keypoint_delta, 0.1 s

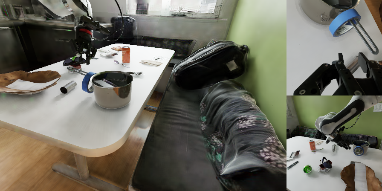R -274 210 670, 16 73 -67, -64 -44 -63, 35. Camera 337, 3 50 87, 100 -6 0

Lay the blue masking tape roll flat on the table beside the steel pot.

R505517504514489495530489496
